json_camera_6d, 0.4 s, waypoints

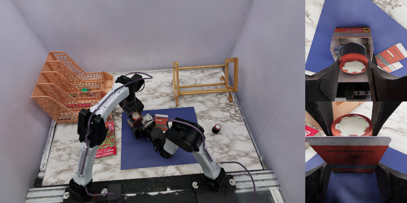R -80 127 1002, -65 -59 49, 76 -54 36, 81. L -97 72 964, -4 51 86, 80 -50 34, 50. Camera 934, -2 -56 -83
{"right": {"position": [-0.080, 0.127, 1.002], "rotation": [-0.049, -0.605, -0.795, 0.759, -0.540, 0.364], "gripper": 0.081}, "left": {"position": [-0.097, 0.072, 0.964], "rotation": [-0.604, -0.695, 0.389, 0.796, -0.502, 0.340], "gripper": 0.050}}

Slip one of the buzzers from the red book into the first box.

{"right": {"position": [-0.081, 0.130, 1.004], "rotation": [-0.062, -0.617, -0.784, 0.756, -0.542, 0.367], "gripper": 0.070}, "left": {"position": [-0.096, 0.081, 0.975], "rotation": [-0.603, -0.689, 0.403, 0.796, -0.484, 0.363], "gripper": 0.038}}
